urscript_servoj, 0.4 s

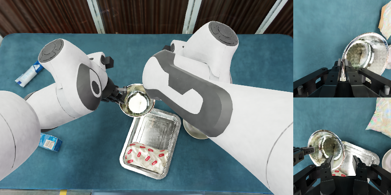R joints -4 1 21 -137 30 140 -52, 474 -54 174, 0 35 -94, 1 -94 -35, 40. L joints -22 6 7 -140 -36 145 -30, 470 85 125, 0 -34 -94, 2 -94 34, 6. Camera 198 -21 831, 37 1 -93, 0 -100 -1
servoj([-0.0775, 0.0168, 0.3750, -2.3991, 0.5313, 2.4455, -0.9078]) # right
rq_move(135) # right
servoj([-0.3775, 0.0969, 0.1236, -2.4423, -0.6354, 2.5334, -0.5313]) # left
rq_move(238) # left

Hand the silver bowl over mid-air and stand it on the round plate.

servoj([-0.0679, 0.0599, 0.3814, -2.4017, 0.5358, 2.4932, -0.9105]) # right
rq_move(255) # left
